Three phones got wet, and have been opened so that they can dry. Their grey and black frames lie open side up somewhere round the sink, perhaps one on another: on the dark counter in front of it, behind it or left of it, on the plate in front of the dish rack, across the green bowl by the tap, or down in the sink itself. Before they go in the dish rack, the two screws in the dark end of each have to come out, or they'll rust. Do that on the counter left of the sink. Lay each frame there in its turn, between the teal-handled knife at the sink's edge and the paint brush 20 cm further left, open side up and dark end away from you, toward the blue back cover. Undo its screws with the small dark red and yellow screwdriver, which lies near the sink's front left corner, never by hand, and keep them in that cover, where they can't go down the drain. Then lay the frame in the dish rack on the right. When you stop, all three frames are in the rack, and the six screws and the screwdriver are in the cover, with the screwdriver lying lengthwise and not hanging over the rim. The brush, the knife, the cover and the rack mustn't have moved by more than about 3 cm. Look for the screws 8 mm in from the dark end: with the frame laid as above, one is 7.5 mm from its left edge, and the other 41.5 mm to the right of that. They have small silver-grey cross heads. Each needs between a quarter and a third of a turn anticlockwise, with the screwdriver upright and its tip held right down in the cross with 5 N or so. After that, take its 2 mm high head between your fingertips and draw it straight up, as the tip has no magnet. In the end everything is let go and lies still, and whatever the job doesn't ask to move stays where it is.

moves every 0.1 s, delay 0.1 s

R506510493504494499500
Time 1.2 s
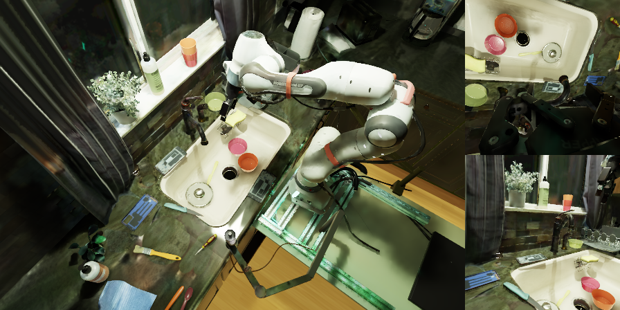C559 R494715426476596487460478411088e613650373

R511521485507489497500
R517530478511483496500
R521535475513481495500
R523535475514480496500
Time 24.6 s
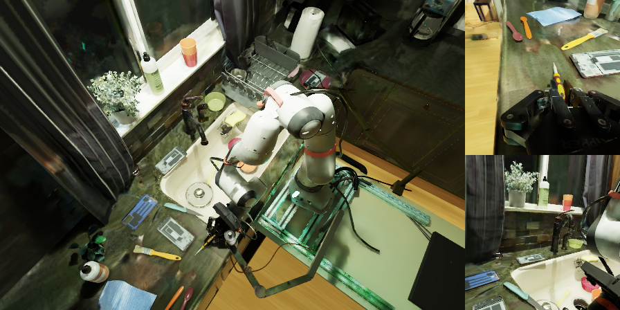C559 R472795316436549441433500574019e545656384

R502502502
R502502502
R502502502
R502502502
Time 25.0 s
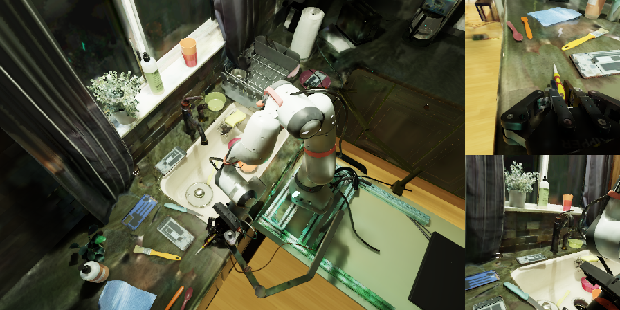C559 R472795316436549441432500573019e545656384

R502502502
R500484503502499499490
R497466504503497498490
R493462505506490497490
R488458505509484497490
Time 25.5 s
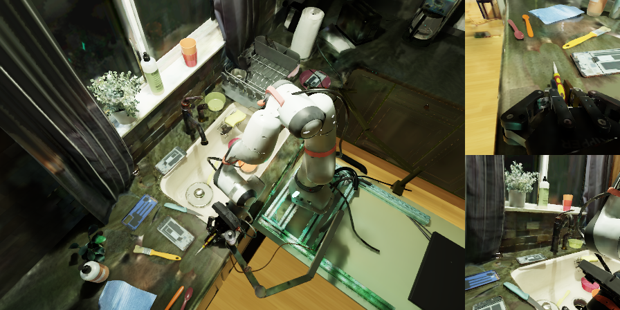C559 R473794318441554439429502570019e548655384

R481457504509480499490
R477460503509478499490
R477463501507477500490
R478467500505477499490
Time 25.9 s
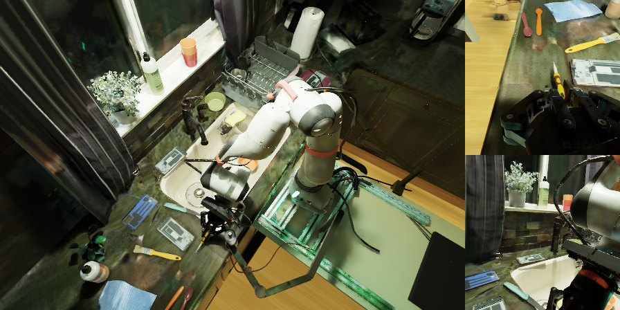C559 R468787321459562433414499551019e553652384

R480469499503476499490
R481471498502475499490
R482472496499474499490
R482474496497474499490
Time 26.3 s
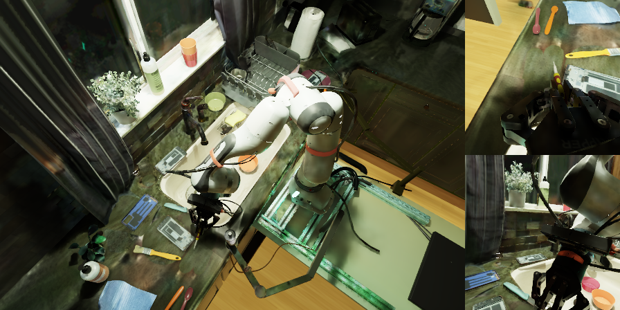C559 R463782324478568430404498527019e552652387

R481477497498476501490
R479479497500479503490
R479480496506483508490
R479480494511485511490
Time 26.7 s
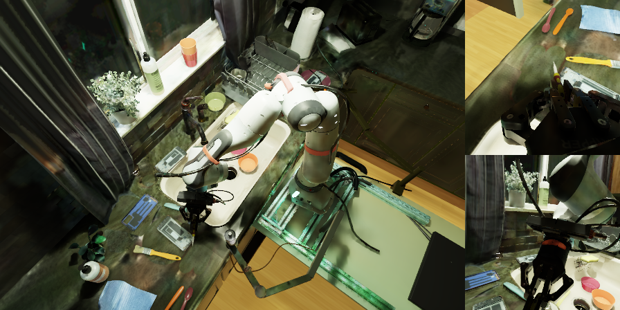C559 R457779328492570429400495506019e549654390

R480479494514487513490
R480480494517488515490
R480480495518488515490
R480480497519487515490
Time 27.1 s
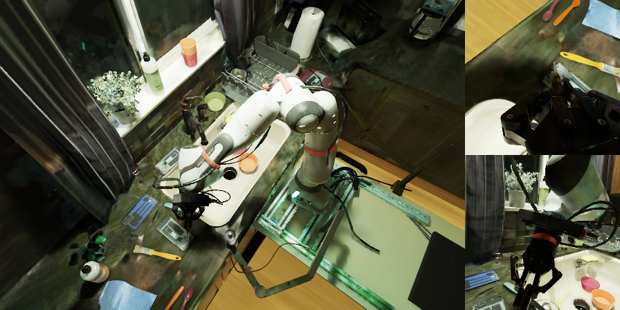C559 R451779329491580441402482491019e547655389

R480480499519487515490
R480480501519487515490
R481480501519487514490
R481480502520487513490
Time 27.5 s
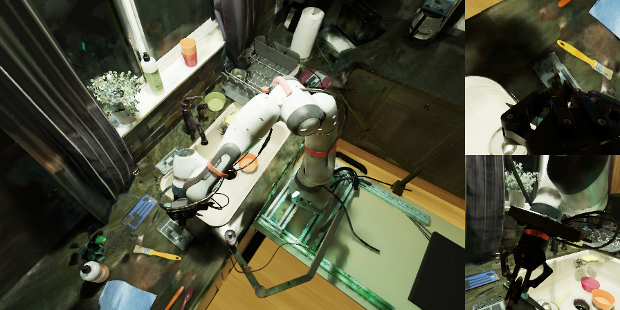C559 R445778332486589457408472473019e547655386

R481479501520487512490
R481479501520487511490
R480480501520487510490
R479481501521487510490
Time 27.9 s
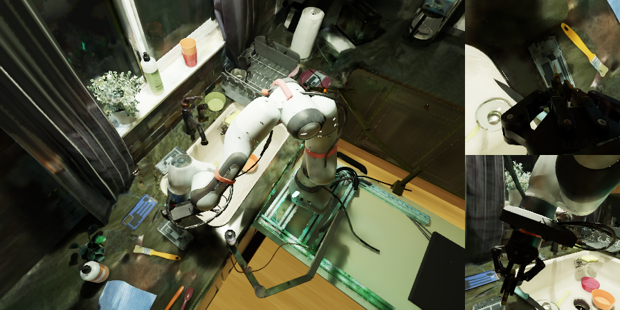C559 R439777336481595475416471454019e547655383

R479482501521487509490
R478483501521487508490
R478484501521486506490
R478484503522487504490
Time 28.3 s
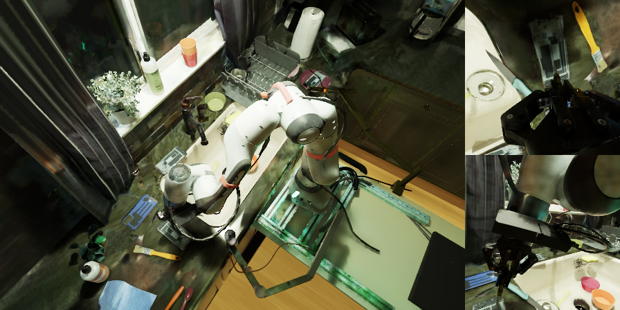C559 R433776338474596493427475437019e545656380

R477483503523487504490
R478483503522488503490
R482483500517492502490
R485485499514493502490
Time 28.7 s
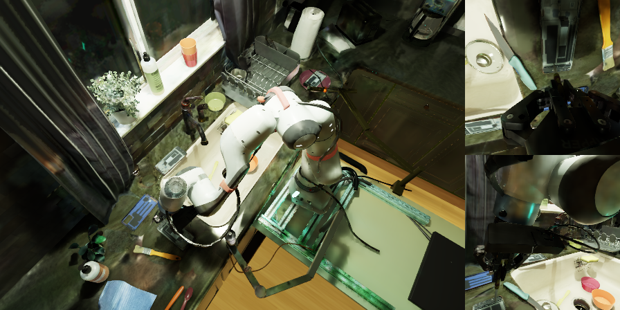C559 R428776341470595510437488423019e542659377

R486485499513494502490
R488486500513495502490
R490485498510497501490
R493487496507498501490
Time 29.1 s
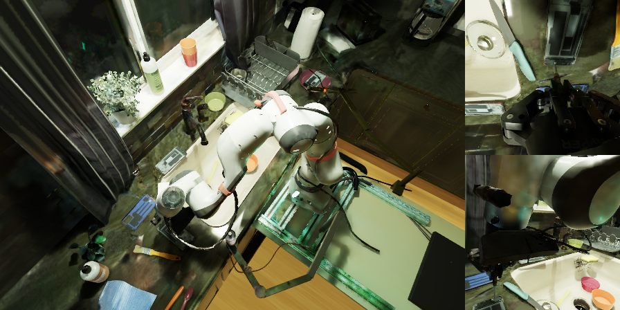C559 R424777343468593519442497418019e540661375

R495489495504500501490
R497489495
R498488495
R499487494
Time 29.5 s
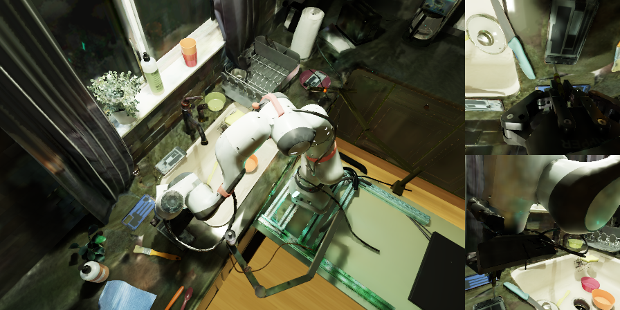C559 R423778343467592521443498418019e539662374

R500487494
R500487494
R500487494
R500487494
R500488495
R500489497
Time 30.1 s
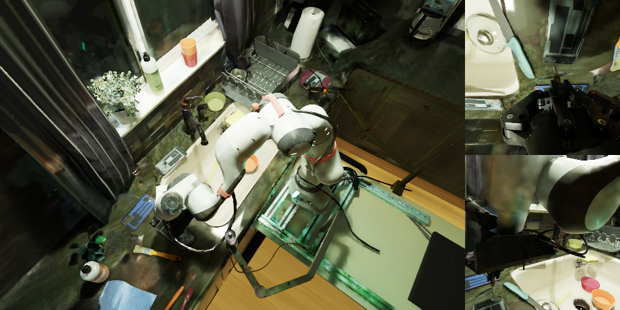C559 R423777342467592521443499418019e539662373

R501492499
R502495502
R503497502
R503498502
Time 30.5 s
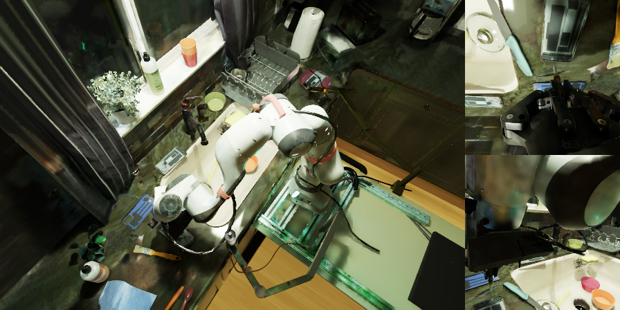C559 R422775341467592522442499418019e539662373

R503499501
R504500500
R504501500
R504501500
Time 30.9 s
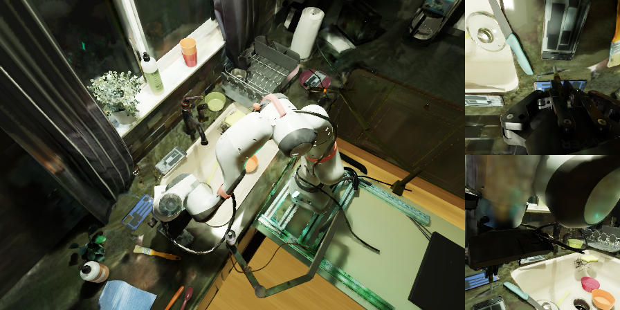C559 R422774341467592522442499418019e540661373

R504501500
R503501500
R502500499
R501500499
hold
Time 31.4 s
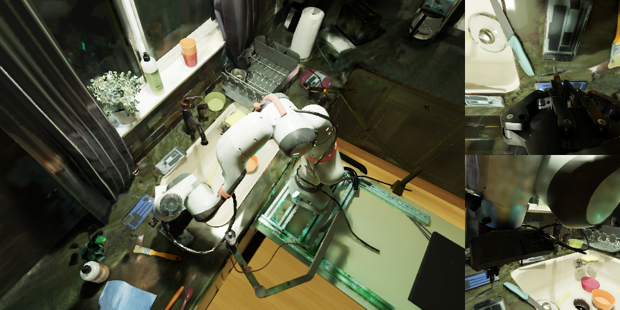C559 R423774342467592522442499418019e540661373

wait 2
R500501498
R500501497
R500503498
R500504498
R500506499
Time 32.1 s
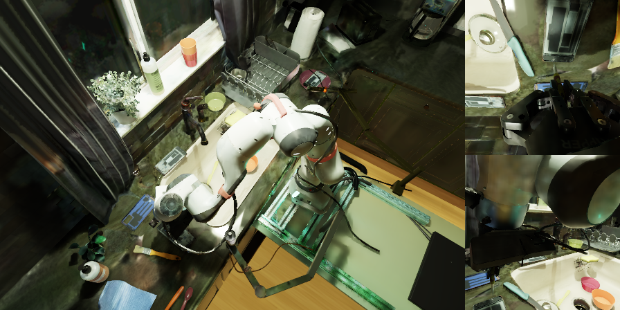C559 R424775341467592522442499418019e540661373

R499506499
R498505499
R497504498
R496504498
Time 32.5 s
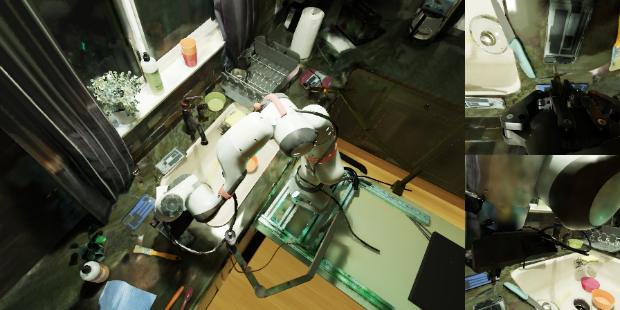C559 R424776341468592522442500418019e540661373

R496503498
R496503498
R496503499
R496503500
R497503500
R497502500
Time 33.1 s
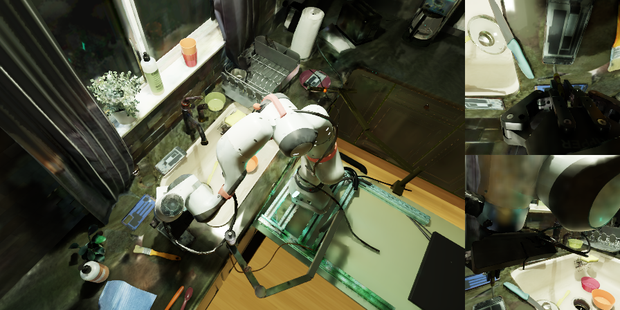C559 R424776341467592522443499418019e540661373

R498500500
R498499500
R498498500
R498498500
R498498500
R498498500
R498499500
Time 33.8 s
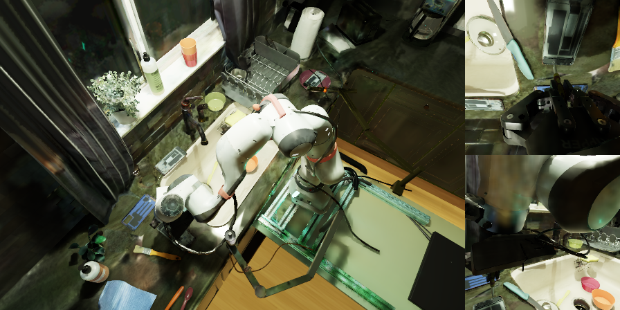C559 R424776341467592522442499418019e539661373

hold
hold
hold
hold
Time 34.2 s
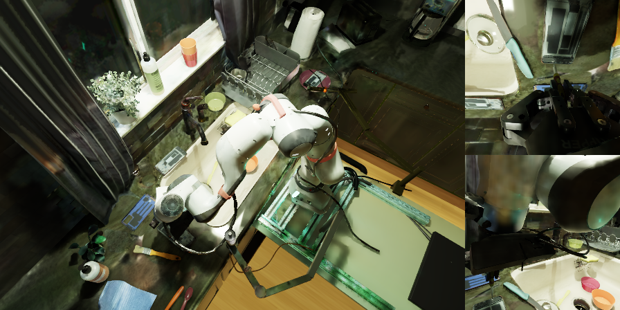C559 R423776341467592522443499418019e539661373

R500502501
R500502501
R500503501
R500503500
R500503500
R500503500
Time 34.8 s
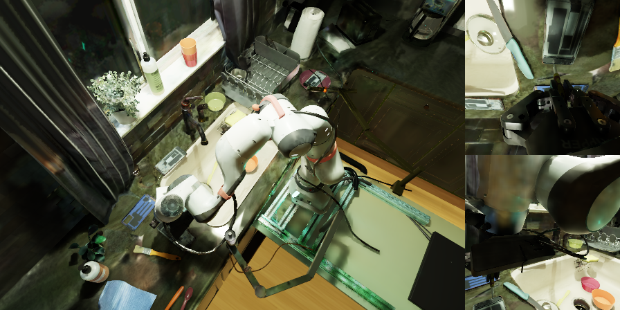C559 R423777341467592522442499418019e539662373

R501503500
R501503500
hold
hold
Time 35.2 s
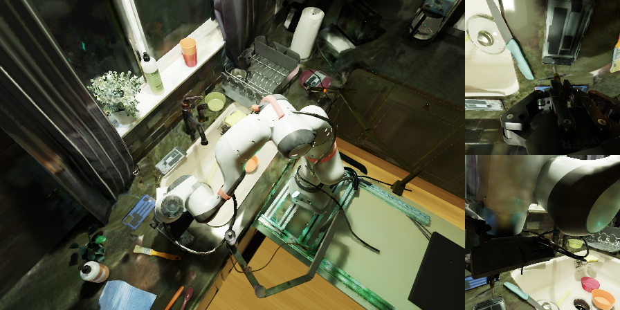C559 R423778341467592522442499418019e539662372

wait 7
R502501500
R502501500
R502501500
R502501500
R504503501500499498490
R506505501
R508507501500496497490
R510509502501494496490
R510509502501494496490
R511509502500491496490
R511509502500488497490
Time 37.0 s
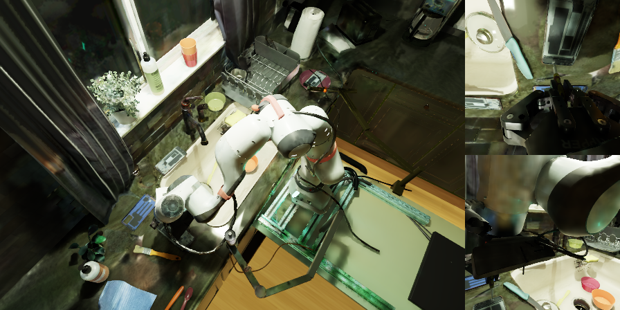C559 R423778341467592522446500416019e539662373

R511509502499482497490
R511509502499479497490
R511509503499476497490
R512509503500475496490
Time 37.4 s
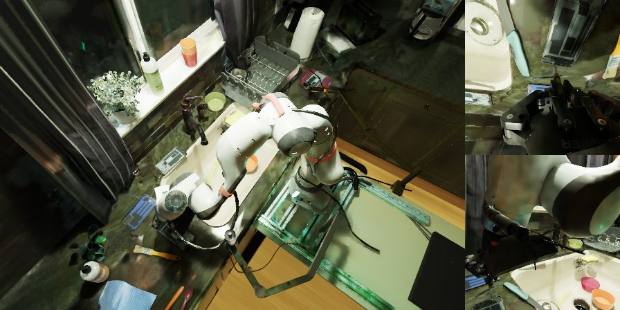C559 R423778341463592515461499408019e539661375

R512509503500474496490
R513509502500474496490
R513509502500474496490
R513509502499474496490
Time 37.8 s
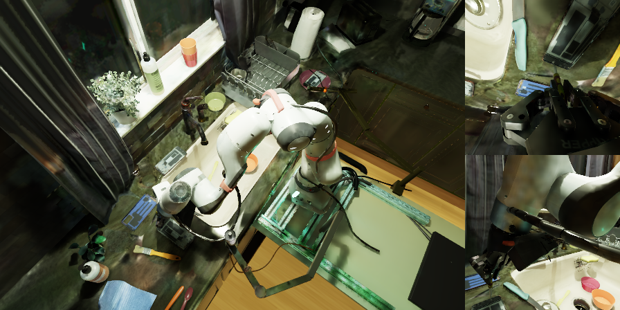C559 R423778340460591505486500401019e540660378

R512509502499474496490
R512509502500474496490
R511509502500474496490
R511509501500473496490
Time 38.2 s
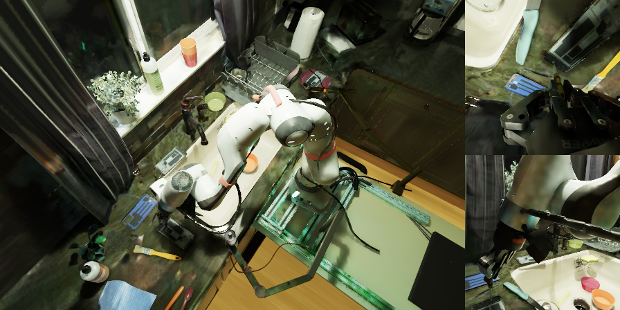C559 R423778341460592495511500401019e539660383

R509509501500473496490
R508509501499473497490
R507509500499473497490
R506509500499473497490
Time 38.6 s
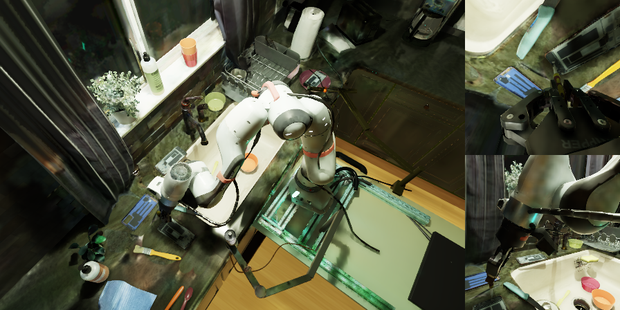C559 R424778341463592486536500407019e539661389

R506509500499473497490
R506509500499473497490
R505509500499473497490
R505509500499473496490
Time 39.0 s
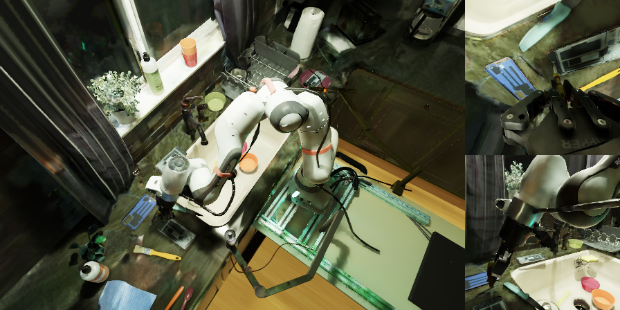C559 R424778341466591477558501419019e537662396

R504509500499472496490e487519535
R504509500499472495490e486521535
R503509500499472495490
R503509500499472496490
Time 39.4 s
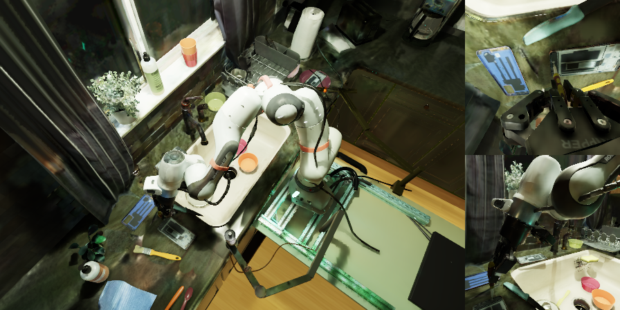C559 R424778341473592471576501435019e535666403

R503509501499471496490
R503509501499471496490
R503509502499471496490
R503509502499471497490
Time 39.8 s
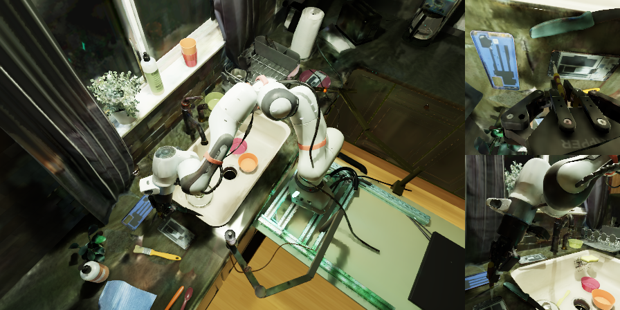C559 R424778340482592465590501457019e533670409

R503509502499471497490
R503509503499471497490
R502509503498471497490
R502509503498471497490
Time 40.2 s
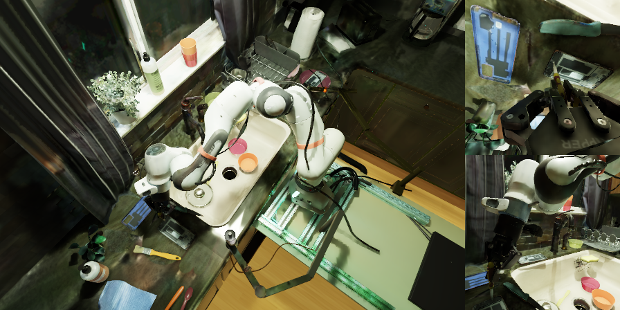C559 R424778340492592463598501481019e529675413

R502509504498471497490
R502509504499471498490
R501509505499471498490
R501509504499471498490
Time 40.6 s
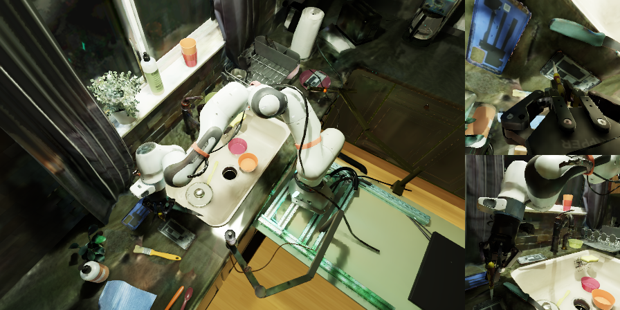C559 R425778340502592461600500506019e526681414

R500509504499471498490
R500509504499471498490
R500509504499471498490
R499509504499471498490
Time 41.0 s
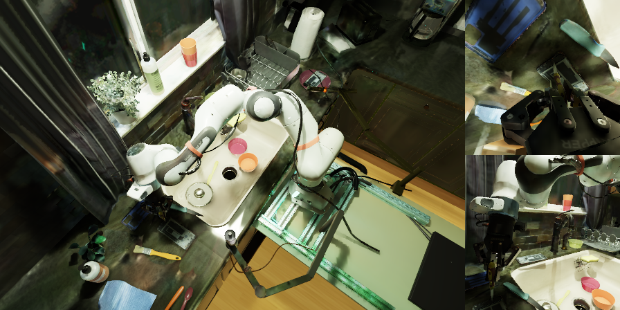C559 R425778340512592464595500532019e522686413

R499509505500474498490
R499509505500478498490
R498509505499485498490
R498509505499490499490
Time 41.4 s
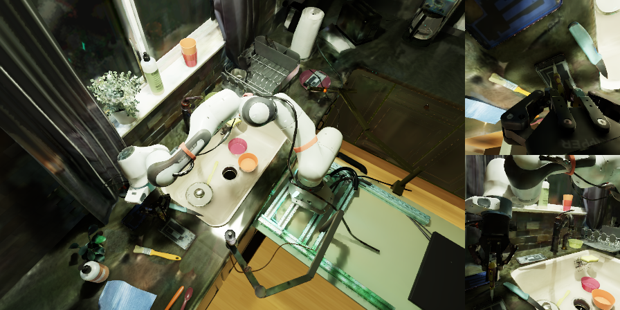C559 R425778340520592468587499550019e519690411

R498509506499494499490
R499509506499495499490
R499509506499496499490
R499509506499496499490
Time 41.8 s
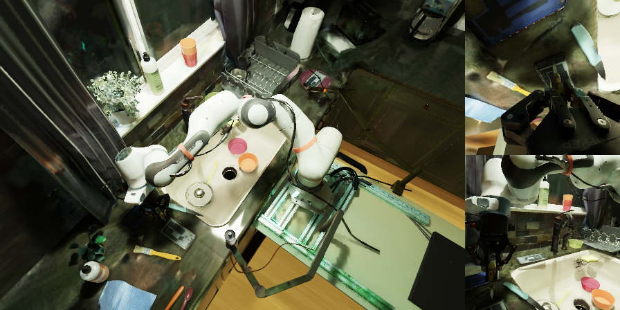C559 R425778340521592468586499552019e518691410

R499509506499496499490
R499509506499496499490
R499509506499496499490
R499509506499496499490
R499509506499496499490
R499509506499496499490
R499509506499496499490
R499508505499497499490
R499506504499498499490
R499504503499501499490
R499503503499503499490
R499502502499504499490
R499501502499504500490
R499501502
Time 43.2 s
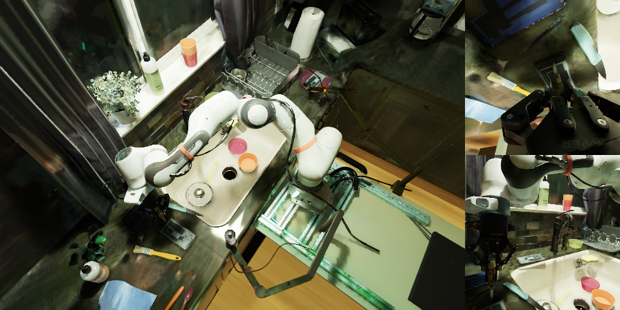C559 R425778340521592467587498549019e518691410

R500501502
R500501503
R500501503
R500501503
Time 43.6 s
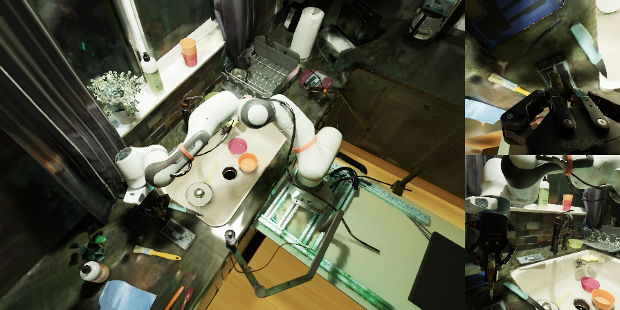C559 R424778340521592467588498548019e518691410

R500501503
R500501503
R500501503
R500501503
R500501503
R500501503
R500501503
R500501503
R500500503
R500498502
R500496502
R500493502
R500490502
R500487502
R500487502
R500487502
R500487502
R500487502
R500487502
R501489503
R501492503
R503495502
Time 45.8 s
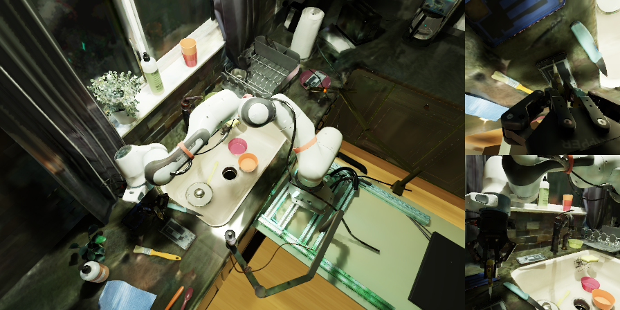C559 R424775340519592466588499548019e518690411

R503498500
R503500500
R502501500
hold
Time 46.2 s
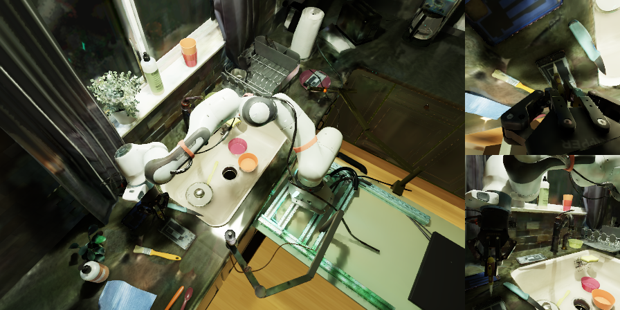C559 R424774340520592466588499548019e519689411

hold
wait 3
R498500498504507499490
R497498495507514498490
R495497492510521498490
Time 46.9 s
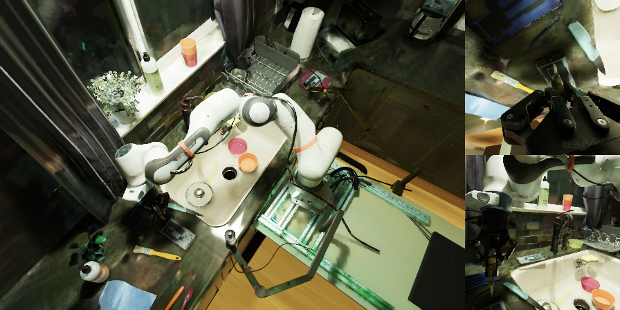C559 R425774340520592467590497544019e519689410

R494497489511525498490
R493497488511527499490
R492498488511528499490
R492499490511529500490
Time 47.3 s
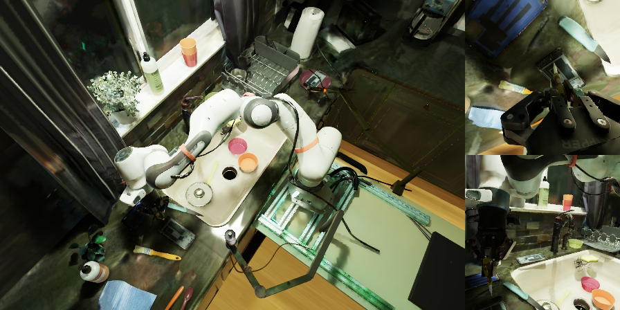C559 R423773338515595472597491522019e520685406

R491500490511529500490
R492500490510529501490
R492501490509529501490
R492501491509530502490
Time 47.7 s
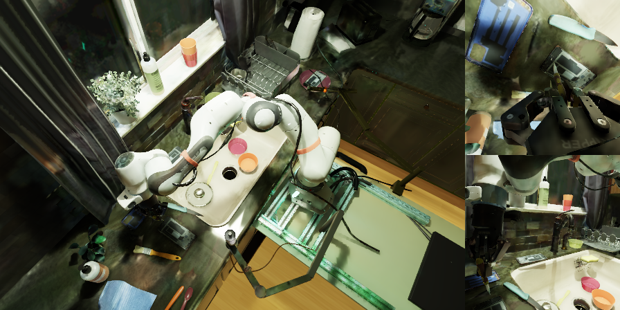C559 R421773336509597477599489493019e521682402

R492502491509530502490
R492502491508530502490
R492503491508529503490
R493503492507529504490
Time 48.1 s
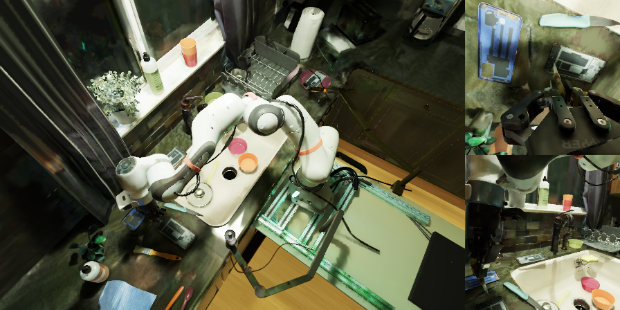C559 R419773335504598483593490465019e522679397

R493503492507529504490
R494503493507529504490
R494503493507529505490
R494503493507528506490e507490478
